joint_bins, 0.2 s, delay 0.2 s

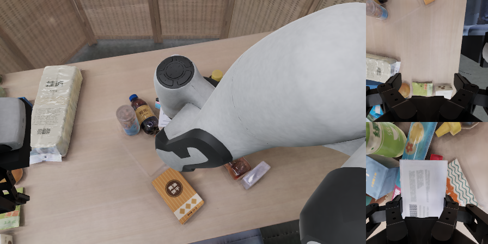R joints 35 16 -14 -139 -14 164 97, 500 -67 85, 21 -6 -98, -94 28 -22, 55. L joints 0 -41 -1 -153 1 112 44, 332 252 324, 1 2 -100, -100 -1 -1, 85. Camera 150 -1 770, 44 -9 -89, -21 -98 0

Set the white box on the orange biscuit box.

128 116 128 128 128 117 126 120 128 128 128 128 128 128 128 255
